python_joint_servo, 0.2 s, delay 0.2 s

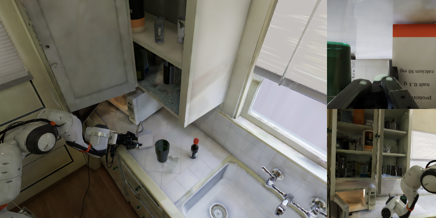R joints 22 40 -18 -106 -97 137 144, 723 -60 52, 59 -68 -43, 76 65 0, 39. Camera 107 -622 1098, 63 39 -68, 53 -85 0
arm.servo_j([0.387, 0.705, -0.306, -1.852, -1.684, 2.399, 2.506])
arm.gripper.move(0.039)

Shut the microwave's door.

arm.servo_j([0.387, 0.705, -0.307, -1.854, -1.678, 2.407, 2.499])
arm.gripper.move(0.078)
